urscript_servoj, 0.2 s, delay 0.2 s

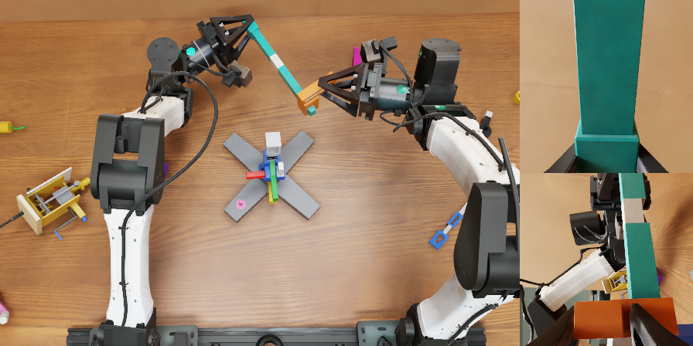R joints -1 106 67 7 -74 53, 426 -92 229, 24 96 -14, 10 -16 -98, 34. L joints -7 144 94 64 52 81, 589 44 193, 50 -85 16, 11 -12 -99, 30. Camera 21 36 913, 34 -1 -94, -2 -100 0
servoj([-0.0190, 1.8485, 1.1707, 0.1145, -1.2998, 0.9314]) # right
rq_move(165) # right
servoj([-0.1168, 2.5126, 1.6406, 1.1211, 0.9106, 1.4142]) # left
rq_move(176) # left

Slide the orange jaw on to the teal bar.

servoj([-0.0721, 1.7188, 1.1937, -0.3025, -1.2085, 0.6272]) # right
rq_move(189) # right
servoj([-0.1197, 2.5122, 1.6414, 1.1213, 0.9101, 1.4120]) # left
rq_move(255) # left
